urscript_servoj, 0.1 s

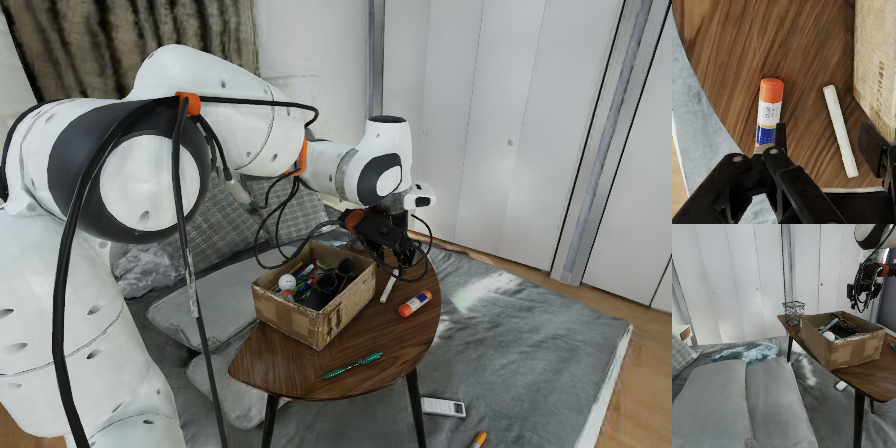R joints -24 -5 19 -122 3 127 1, 566 -40 125, 11 1 -99, 12 99 3, 56. Camera -52 -343 590, 72 53 -45, 57 -82 -5
servoj([-0.4116, -0.0830, 0.3260, -2.1230, 0.0559, 2.2194, 0.0193])
rq_move(95)

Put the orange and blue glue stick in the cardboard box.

servoj([-0.4232, 0.0856, 0.3130, -1.9938, -0.0296, 2.1885, 0.1034])
